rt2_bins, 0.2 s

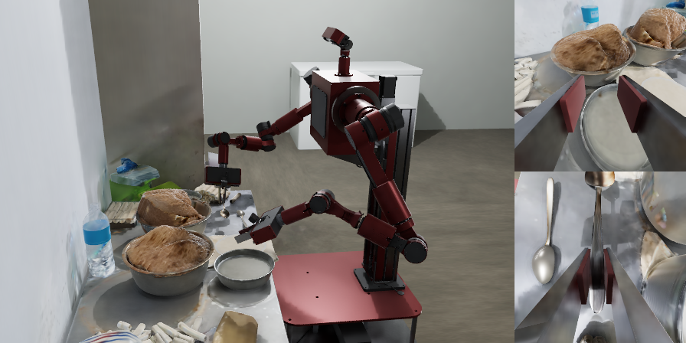R 476 -161 76, 7 51 -86, 98 12 15, 12. L 429 407 193, 80 -33 -50, -38 -93 0, 34. Camera 522 1775 917, -10 -93 -34, -99 11 0

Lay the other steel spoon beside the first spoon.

0 119 127 114 133 150 117 255 128 128 128 128 128 128 160
